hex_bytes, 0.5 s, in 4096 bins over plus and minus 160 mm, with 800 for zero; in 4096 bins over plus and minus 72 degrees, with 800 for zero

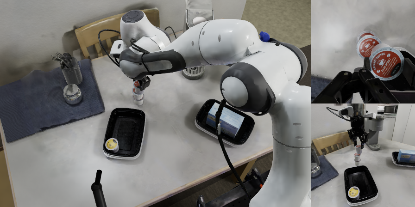R -67 995 765, 1 100 2, 55 1 -84, 50. Camera 1159, 0 83 56, 100 0 0

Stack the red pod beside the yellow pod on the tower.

81C7ED8168097FF7FAE41
